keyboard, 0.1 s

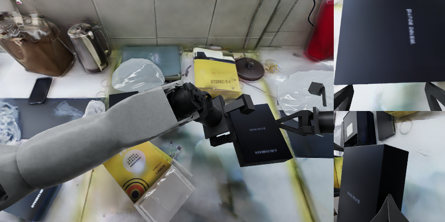R 323 456 214, -68 67 30, 73 66 19, 0. L 175 474 213, 67 74 3, 7 -2 -100, 89. Camera 639, -1 87 49, 100 1 0

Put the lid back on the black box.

R> a12 w7 q1 l1 L> a13 r3 w5 q1
